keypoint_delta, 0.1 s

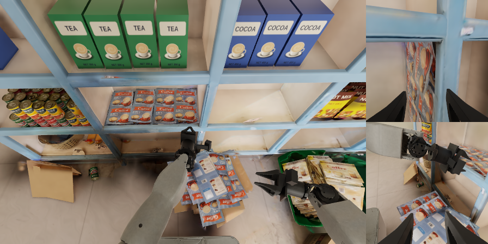R 296 684 202, -93 17 32, 33 0 95, 35. L 46 763 451, 15 38 91, 2 92 -39, 45. Base. Camera 833, 1 83 56, 100 -2 0

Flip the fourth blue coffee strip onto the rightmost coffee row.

done
